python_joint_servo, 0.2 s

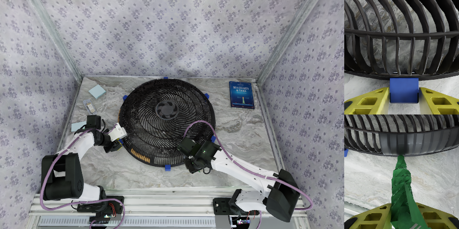R joints 53 79 58 -62 5 28, 159 -111 102, 15 4 -99, 43 -90 2, 18. L joints 5 86 44 -33 26 61, 285 266 38, 26 -41 -87, -84 -54 0, 27. Camera -92 4 968, 51 -1 -86, 2 -100 2
right.servo_j([0.928, 1.385, 1.017, -1.076, 0.088, 0.490])
right.gripper.move(0.018)
left.servo_j([0.093, 1.506, 0.767, -0.582, 0.462, 1.058])
left.gripper.move(0.027)

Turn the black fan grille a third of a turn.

right.servo_j([0.964, 1.401, 1.069, -1.000, 0.098, 0.586])
right.gripper.move(0.000)
left.servo_j([0.094, 1.522, 0.751, -0.625, 0.440, 1.075])
left.gripper.move(0.000)
